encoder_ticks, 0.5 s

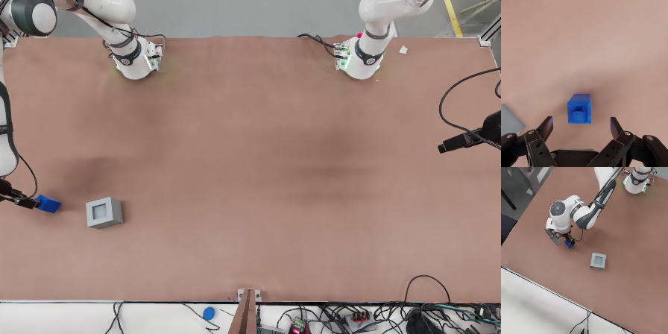R joints -16 37 -8 -89 8 126 0, 655 -263 111, 0 0 -100, -44 -90 0, 87. Camera 873 536 1046, -33 0 -94, 1 100 -1
1871,2471,1952,1039,2143,3486,2051,87

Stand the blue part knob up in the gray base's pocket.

1872,2495,1958,1036,2146,3512,2052,86
